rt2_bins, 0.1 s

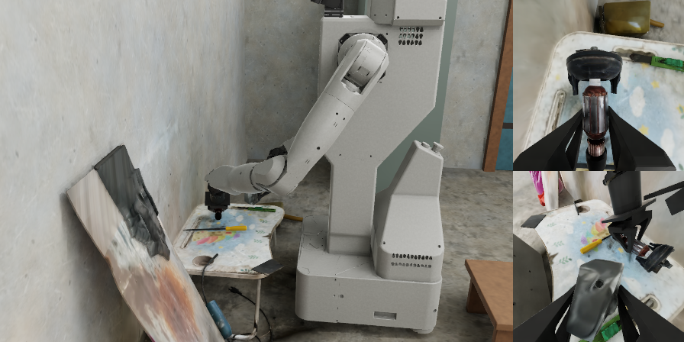R 395 -173 103, 41 71 -58, 87 -50 0, 53. L 537 -114 51, 10 -56 -82, -98 -18 1, 36. Camera 94 1791 935, 14 -93 -34, -99 -15 0

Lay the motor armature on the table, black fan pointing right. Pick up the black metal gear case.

0 128 128 128 128 128 128 221 129 127 126 128 129 125 255
